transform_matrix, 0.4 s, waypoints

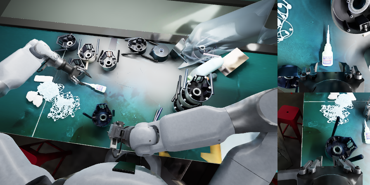R 228 125 166, 12 59 -80, 99 -9 8, 29. L 501 330 81, -11 -59 -80, 98 -18 0, 59. Camera 187 -30 867, 34 4 -94, 13 -99 0
right matrix: 0.027 0.992 0.119 0.228 0.802 -0.093 0.590 0.125 0.596 0.080 -0.799 0.166; gripper: 0.029
left matrix: 0.149 0.983 -0.109 0.501 0.789 -0.185 -0.586 0.330 -0.596 0.001 -0.803 0.081; gripper: 0.059

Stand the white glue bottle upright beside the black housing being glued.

right matrix: 0.029 0.992 0.120 0.227 0.801 -0.094 0.591 0.125 0.597 0.079 -0.798 0.165; gripper: 0.030
left matrix: 0.161 0.980 -0.113 0.494 0.786 -0.197 -0.586 0.289 -0.597 0.006 -0.802 0.018; gripper: 0.060
